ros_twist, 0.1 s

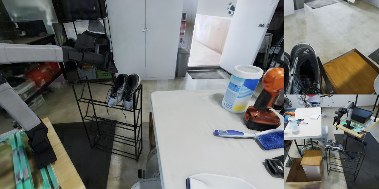R 435 38 152, 91 8 -42, 13 -99 9, 47. Camera 70 -602 448, 57 63 -53, 73 -68 -2

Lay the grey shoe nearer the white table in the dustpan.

twist: {linear: {x: 0.084, y: 0.038, z: -0.118}, angular: {x: -0.09, y: -0.16, z: 0.14}}
gripper: {position: 0.042}
